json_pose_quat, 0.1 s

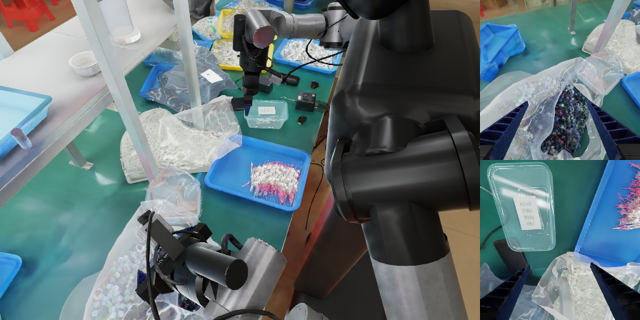R 368 -286 147, 0 0 -100, -32 95 0, 102. L 337 329 234, 77 -20 -61, -27 -96 -2, 103. Camera 99 483 819, 23 -59 -77, -93 -36 0
{"right": {"position": [0.368, -0.286, 0.147], "rotation": [0.001, 0.160, -0.987, 0.002], "gripper": 0.102}, "left": {"position": [0.337, 0.329, 0.234], "rotation": [0.049, 0.888, -0.127, 0.440], "gripper": 0.103}}

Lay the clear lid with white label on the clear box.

{"done": true}
